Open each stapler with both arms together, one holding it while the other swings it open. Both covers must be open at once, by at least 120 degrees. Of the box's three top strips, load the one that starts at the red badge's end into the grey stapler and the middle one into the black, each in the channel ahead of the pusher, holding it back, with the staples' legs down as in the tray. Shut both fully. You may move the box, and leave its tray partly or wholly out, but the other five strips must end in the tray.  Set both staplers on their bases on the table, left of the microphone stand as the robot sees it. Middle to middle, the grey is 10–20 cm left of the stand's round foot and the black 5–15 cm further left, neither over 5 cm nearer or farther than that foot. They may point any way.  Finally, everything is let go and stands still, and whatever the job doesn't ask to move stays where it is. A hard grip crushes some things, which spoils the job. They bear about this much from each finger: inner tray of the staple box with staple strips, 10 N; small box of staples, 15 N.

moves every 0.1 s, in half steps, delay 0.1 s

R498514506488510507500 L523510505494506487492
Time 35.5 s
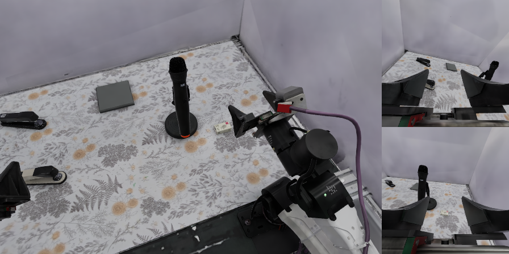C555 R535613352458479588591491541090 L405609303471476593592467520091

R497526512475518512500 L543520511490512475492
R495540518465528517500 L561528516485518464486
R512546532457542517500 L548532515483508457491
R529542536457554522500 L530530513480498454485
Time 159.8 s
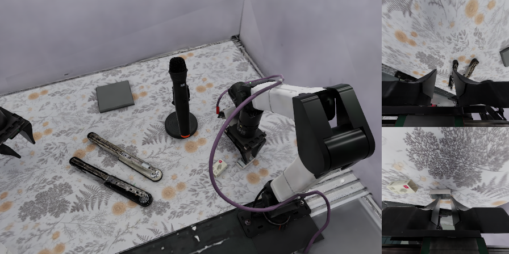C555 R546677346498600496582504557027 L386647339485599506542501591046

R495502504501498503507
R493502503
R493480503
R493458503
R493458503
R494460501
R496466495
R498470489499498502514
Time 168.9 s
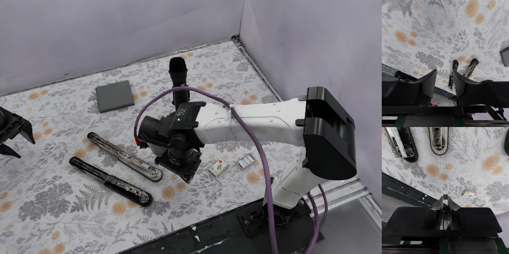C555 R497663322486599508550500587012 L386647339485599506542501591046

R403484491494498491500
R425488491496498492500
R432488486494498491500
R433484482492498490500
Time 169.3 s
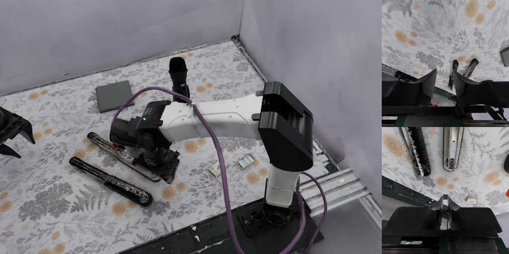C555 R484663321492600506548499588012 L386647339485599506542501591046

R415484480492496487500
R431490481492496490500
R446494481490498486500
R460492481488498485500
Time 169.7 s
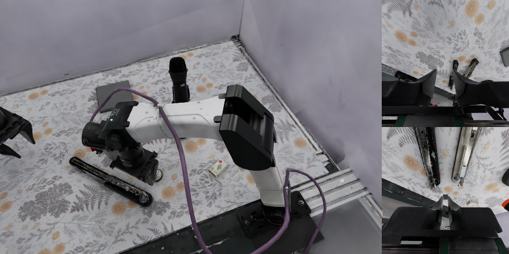C555 R472664320497600503545498589012 L386647339485599506542501591046

R455488485490500486500
R462494482489498488500
R479492481491498489500
R487492484491500489500
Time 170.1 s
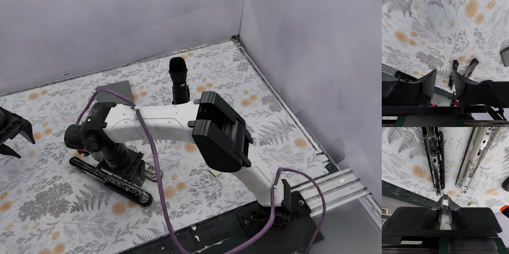C555 R464665320502600500544499590012 L386647339485599506542501591046

R490492486491500489500
R486494488491500489500
R489498488492500487500
R491498489492500487500
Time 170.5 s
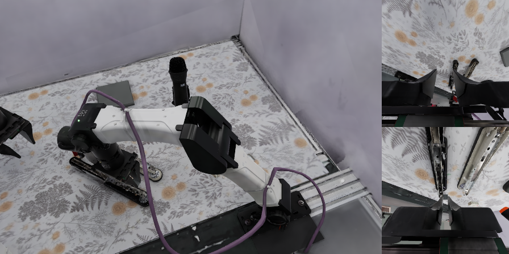C555 R462666320506600498544499590012 L386647339485599506542501591046

R492498490492500487500
R495494489492500490500
R500490488493500493500
R506486487494500494500
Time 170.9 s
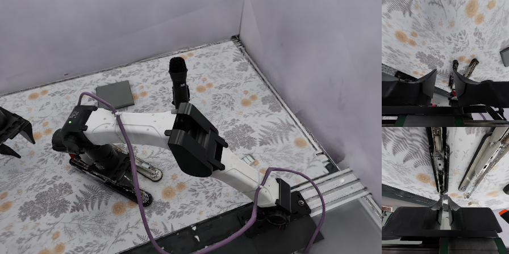C555 R459668320512599496544499590012 L386647339485599506542501591046

R505484489
R501486491
R499490490
R501492491
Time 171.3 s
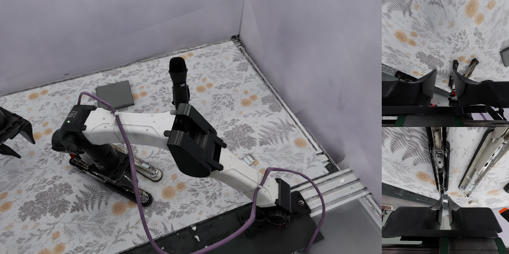C555 R460667320513599495544499590012 L386647339485599506542501591046

R500494493
R501496496
R499498497
hold
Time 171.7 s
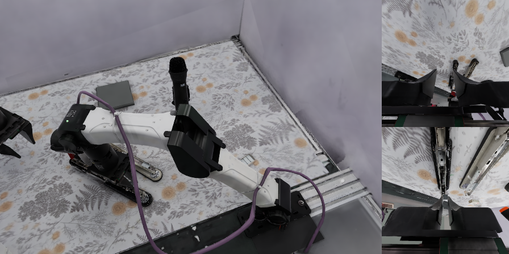C555 R460666319513599494544500590012 L386647339485599506542501591046

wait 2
R498504496
R496506495500502500500
R494510491
R492512490500504500500
R494512494
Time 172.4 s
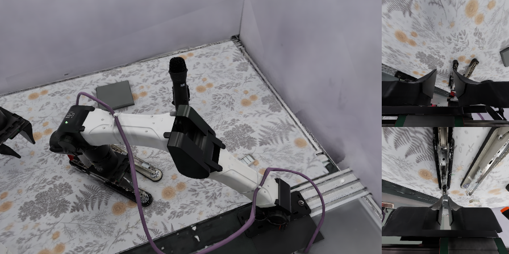C555 R460666317514599493544500590012 L386647339485599506542501591046

R495508497
R496506499
R494506501
R494506501
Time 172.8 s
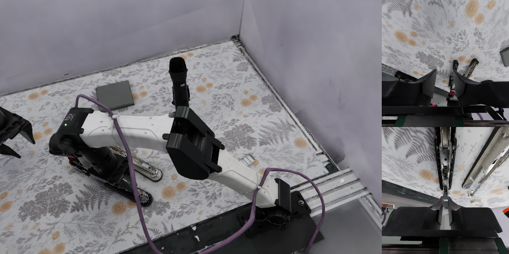C555 R460666317514599493545500589012 L386647339485599506542501591046

R494506501
R496506502
R497504501
R500504500
R502504501
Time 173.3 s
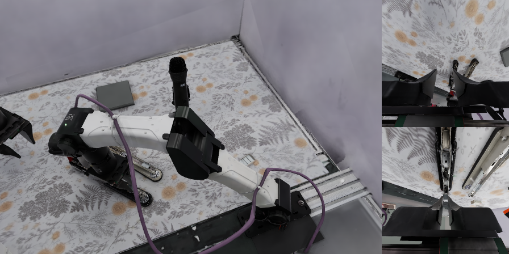C555 R459667317513599494545500589012 L386647339485599506542501591046

R503504499
R504504501
R504502501
hold
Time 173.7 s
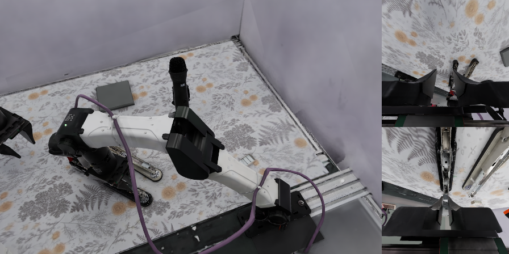C555 R459667317513599493545500589012 L386647339485599506542501591046

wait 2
R502502504
R506504506
R504504505
R502500504
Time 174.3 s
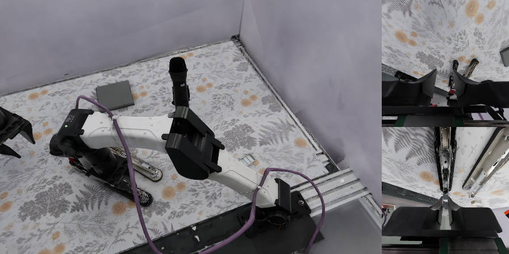C555 R460668317515599493545499589012 L386647339485599506542501591046

R496494502
R497494505
R498494503
R498494503
R498494503
R498494503
R499494502
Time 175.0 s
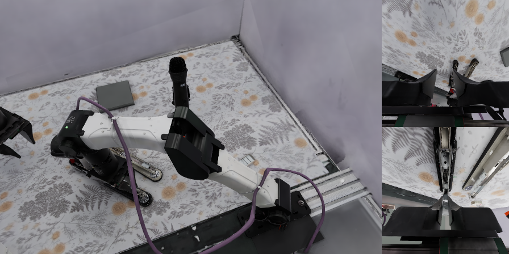C555 R460668317514599493545500589012 L386647339485599506542501591046

R499494502
R499494502
R499494502
R499494502
R499498502
R499502502
R499504502
R501508503
R501504503
hold
